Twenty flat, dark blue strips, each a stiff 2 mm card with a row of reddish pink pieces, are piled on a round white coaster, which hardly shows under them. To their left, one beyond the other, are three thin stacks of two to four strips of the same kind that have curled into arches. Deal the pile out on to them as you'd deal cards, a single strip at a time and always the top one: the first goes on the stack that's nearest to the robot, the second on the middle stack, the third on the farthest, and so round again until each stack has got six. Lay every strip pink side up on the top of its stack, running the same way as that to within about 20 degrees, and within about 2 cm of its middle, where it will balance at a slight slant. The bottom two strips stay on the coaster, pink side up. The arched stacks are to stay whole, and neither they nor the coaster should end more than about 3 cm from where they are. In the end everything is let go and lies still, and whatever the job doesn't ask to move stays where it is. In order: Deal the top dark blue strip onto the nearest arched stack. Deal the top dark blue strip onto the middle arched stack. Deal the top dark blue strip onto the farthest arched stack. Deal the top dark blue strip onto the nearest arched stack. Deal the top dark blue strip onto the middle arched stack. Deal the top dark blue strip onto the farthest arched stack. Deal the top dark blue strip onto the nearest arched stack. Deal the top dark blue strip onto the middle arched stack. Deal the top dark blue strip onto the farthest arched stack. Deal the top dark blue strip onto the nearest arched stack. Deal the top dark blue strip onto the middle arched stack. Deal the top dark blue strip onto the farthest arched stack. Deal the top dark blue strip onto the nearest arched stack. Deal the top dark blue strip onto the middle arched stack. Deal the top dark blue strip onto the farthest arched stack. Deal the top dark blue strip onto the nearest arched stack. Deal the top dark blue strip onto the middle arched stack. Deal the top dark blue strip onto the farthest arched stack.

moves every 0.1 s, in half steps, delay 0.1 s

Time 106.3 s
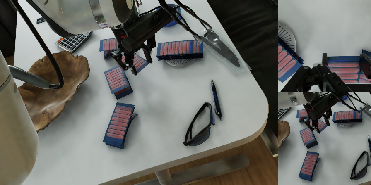C551 R461664394504599488423495436056e456518316

R439496477501542491490
R452496483501536491490
R452500483501534491490
R458502484501532491490
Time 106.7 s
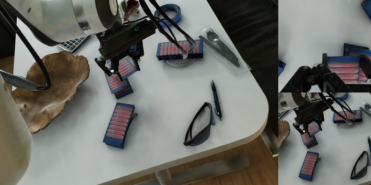C551 R451665390504599487413497450056e452516315

R462506485503530492490
R467506488502528494490
R479502496503520495490
R490506501503514495490
